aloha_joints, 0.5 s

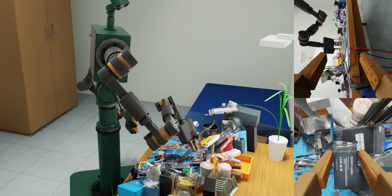R joints 135 -74 7 99 15 -109 -63, 416 -317 69, 36 -40 -85, -66 -74 7, 29. L joints -64 -85 116 -78 71 -59 51, 187 87 28, 17 -98 -1, -1 0 -100, 41. Base. Head -30 60. Camera -167 -1791 922, 20 92 -34, 98 -22 0
[-1.115, -1.492, 2.027, -1.359, 1.240, -1.027, 0.884, 0.57, 2.353, -1.293, 0.126, 1.733, 0.254, -1.900, -1.106, 0.41, 0.000, 0.000, 0.000, -0.522, 1.045]

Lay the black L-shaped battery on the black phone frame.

[-1.115, -1.492, 2.027, -1.359, 1.240, -1.027, 0.884, 0.56, 2.362, -1.280, 0.127, 1.720, 0.256, -1.867, -1.123, 0.22, 0.000, 0.000, 0.001, -0.521, 1.044]
